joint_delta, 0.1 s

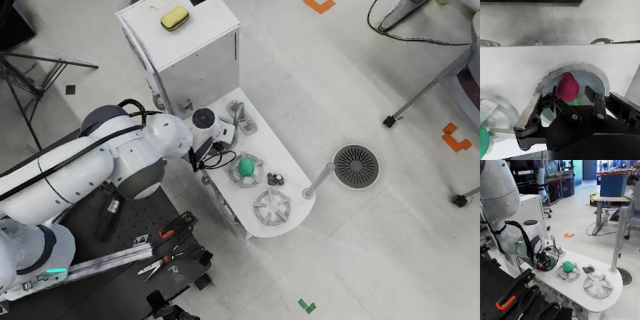R joints 1 86 9 -81 -22 174 24, 591 154 -20, 10 13 -99, 1 99 13, 70. Camera 386 -348 1366, 17 26 -95, 84 -55 0

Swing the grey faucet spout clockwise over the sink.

R493414492389494528513499
